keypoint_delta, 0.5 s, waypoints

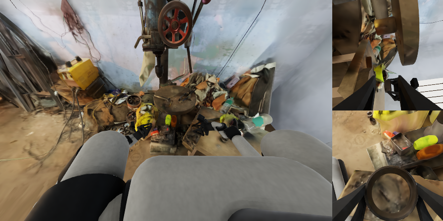R 221 600 392, -67 68 32, 43 -1 90, 60. L -116 568 395, 69 0 73, 12 -99 -11, 30. Base. Camera 756, 0 72 69, 100 0 0

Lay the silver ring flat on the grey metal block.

R509571489518500537485502461 L500498500501509501501500499 B500500500
